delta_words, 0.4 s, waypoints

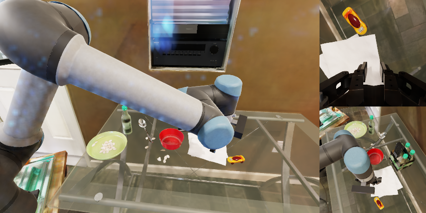R 220 457 464, 6 99 12, -53 14 -84, 25. Camera 549, 0 50 86, 100 1 0

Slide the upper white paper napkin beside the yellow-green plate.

R right 1 down 23 near 3 tipnear 8 ccw 12 tipleft 3 open 1
